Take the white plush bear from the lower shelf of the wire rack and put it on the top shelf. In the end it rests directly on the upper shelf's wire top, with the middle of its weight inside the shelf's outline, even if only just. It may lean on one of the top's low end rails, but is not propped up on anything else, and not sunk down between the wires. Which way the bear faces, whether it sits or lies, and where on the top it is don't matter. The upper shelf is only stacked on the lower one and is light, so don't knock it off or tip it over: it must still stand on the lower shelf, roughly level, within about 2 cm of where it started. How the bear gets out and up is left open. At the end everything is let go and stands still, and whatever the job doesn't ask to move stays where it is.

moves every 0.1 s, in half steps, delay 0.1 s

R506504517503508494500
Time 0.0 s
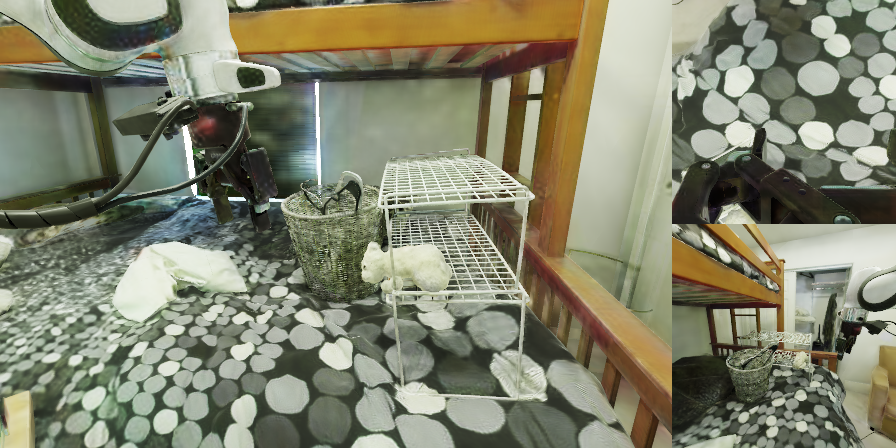C518 R468545374514599503428508568088e367451300

R512508532503516488500
R522516555506526481500
R528524568507534477500
R534528572507540473500
R540530575507542471500
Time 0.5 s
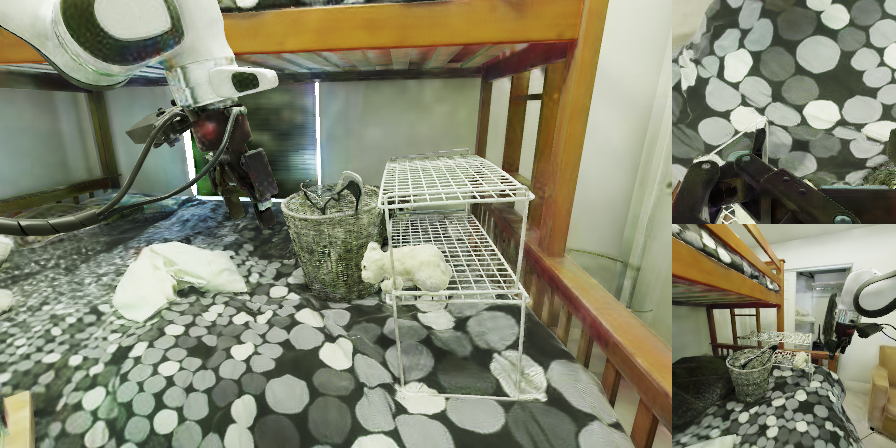C518 R470546383523597505437511577088e368450304

R542528575508544469500
R544528576508544469500
R545524580510544469500
R549522584509544471500
R550520586511544471500
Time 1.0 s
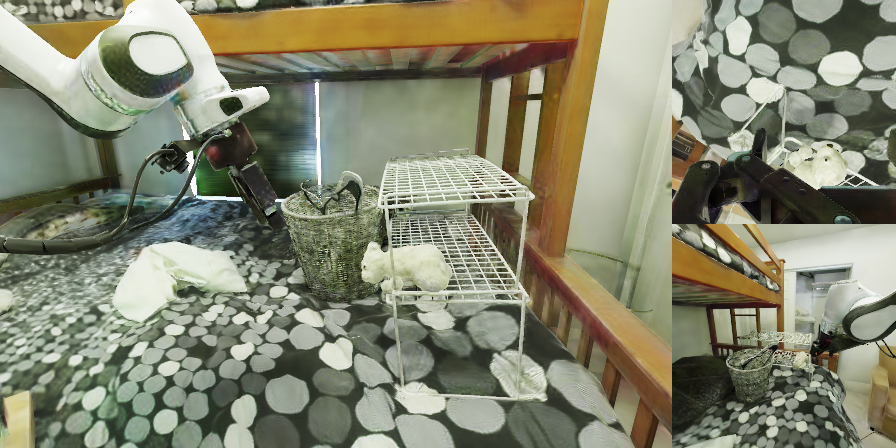C518 R475551397543590501463516591088e373449316

R552520591513544471500
R552522593513544471500
R552522593513544471500
R552522593513544473500
R551520595513546473500
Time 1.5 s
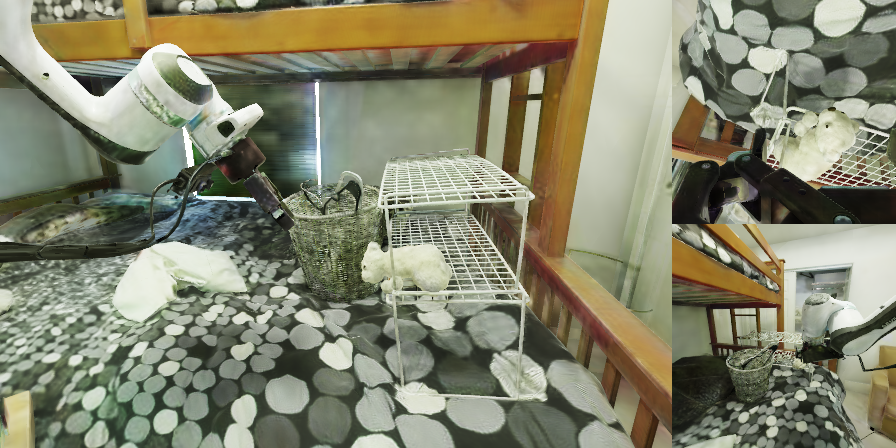C518 R481555412559580493492515599088e386450328

R557524595515546474500
R561528596515546474500
R568538587513542475500
R570542575510536479500
R568542558508530483500
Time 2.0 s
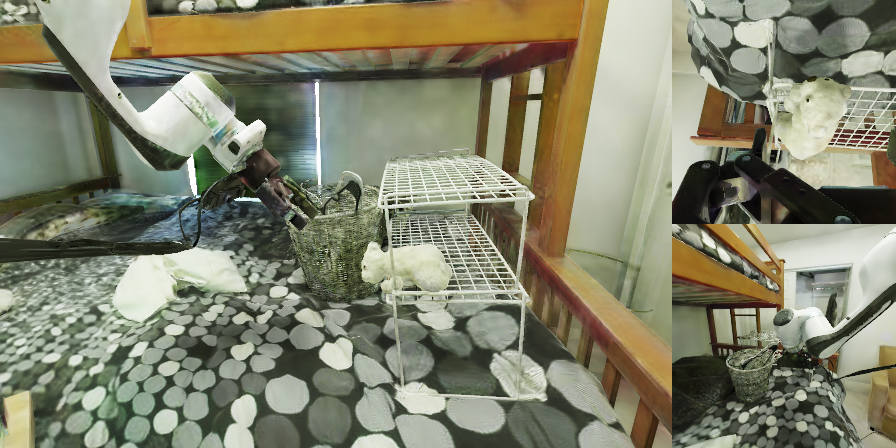C518 R489559426570569482520506598088e408456338

R558532541506522487500
R552522524503516490500
R545512513503510492500
R540504505501508494500
R534502500501506494500
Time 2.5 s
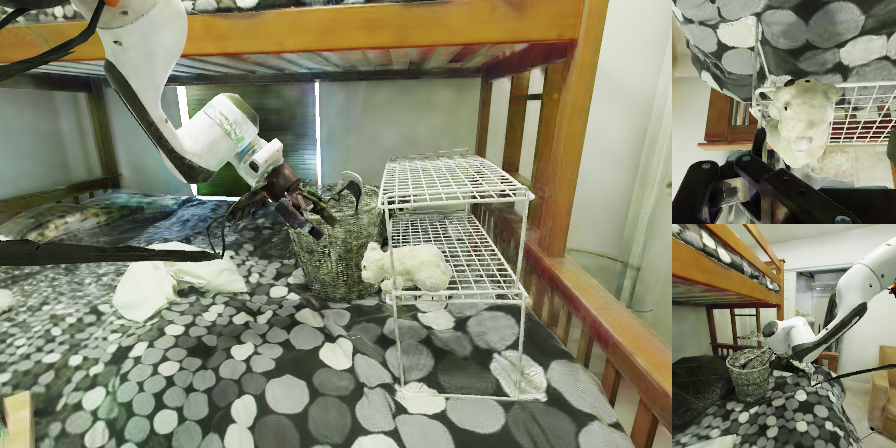C518 R498566432571567476531501595088e421465346

R530500500499504494500
R526502499499504494500
R524502499499504494500
R524504499499504494500
R522502499499504494500
